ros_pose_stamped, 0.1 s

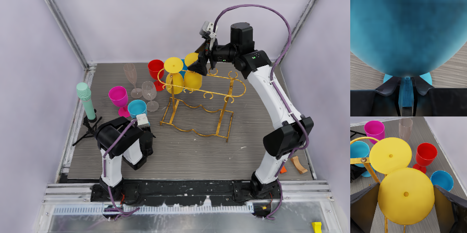R 416 -38 373, 36 89 -27, 93 -35 9, 75. L 324 209 40, 96 24 -15, 24 -97 -1, 9. Camera -170 25 965, 50 2 -87, -1 -100 -2
right_pose: {position: {x: 0.4156, y: -0.0375, z: 0.3732}, orientation: {x: -0.640, y: -0.477, z: -0.517, w: 0.311}}
right_gripper: {position: 0.0752}
left_pose: {position: {x: 0.3235, y: 0.2086, z: 0.0401}, orientation: {x: -0.754, y: -0.086, z: -0.646, w: 0.083}}
left_gripper: {position: 0.0086}

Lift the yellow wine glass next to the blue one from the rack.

right_pose: {position: {x: 0.4223, y: -0.0374, z: 0.3793}, orientation: {x: -0.635, y: -0.476, z: -0.527, w: 0.304}}
right_gripper: {position: 0.0340}
left_pose: {position: {x: 0.3235, y: 0.2088, z: 0.0401}, orientation: {x: -0.754, y: -0.086, z: -0.646, w: 0.083}}
left_gripper: {position: 0.0002}
